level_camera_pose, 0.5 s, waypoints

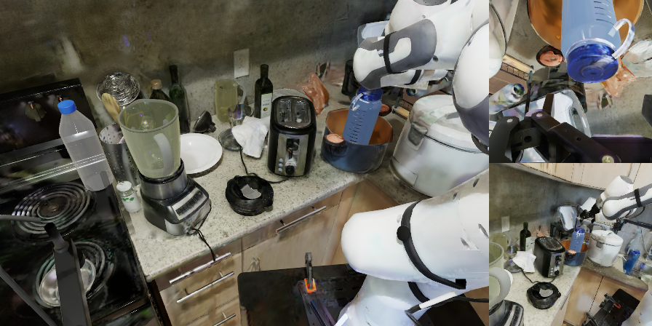R 382 398 832, 15 77 61, -97 -1 26, 88. Camera 746, 0 66 75, 100 0 0
R596600458515577561403499526088

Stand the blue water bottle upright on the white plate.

R597619469516577562403500525088
